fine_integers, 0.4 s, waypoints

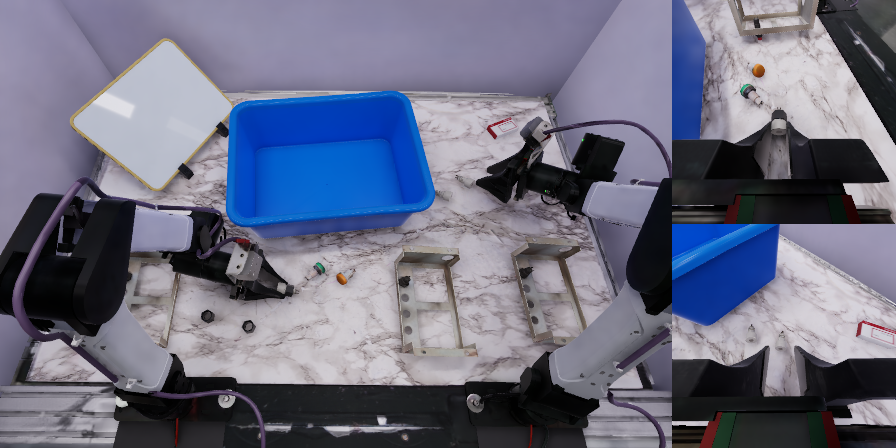R 445 -298 67, 61 73 -32, 77 -64 -1, 42. L 198 139 20, -15 -95 -28, -99 16 1, 23. Camera -24 32 715, 47 0 -89, 1 -100 1
44503,-29825,6652,-20110,-9316,-14347,4225,19806,13852,1983,12857,-14910,9531,2266

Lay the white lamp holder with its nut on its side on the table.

44429,-29790,6700,-20094,-9190,-14276,4226,19700,13840,1975,12856,-14868,9526,1482
